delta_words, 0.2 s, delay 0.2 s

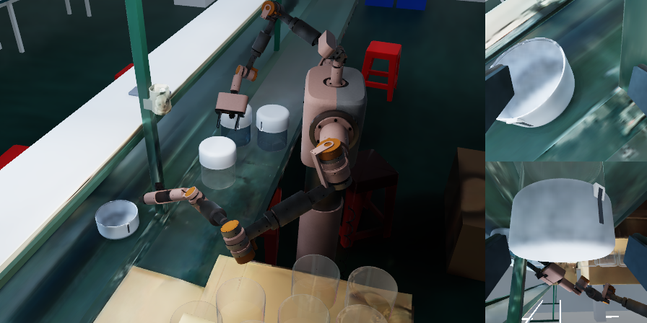R -73 1133 1946, -20 66 -73, 96 0 -27, 78. L -368 1203 1498, -64 52 56, 75 31 58, 78. Camera 1360, 0 56 83, 100 0 0

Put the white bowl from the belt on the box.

R right 0 L left 92 down 22 near 49 tipaway 8 ccw 36 tipright 12
